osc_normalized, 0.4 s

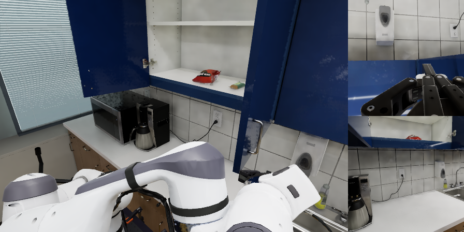R 228 -505 597, 91 21 -36, -23 97 -1, 0. Camera -252 -614 960, 67 62 -41, 68 -73 0

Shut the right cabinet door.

[0.043, 0.212, -0.001, -0.010, 0.002, 0.031, 1.00]
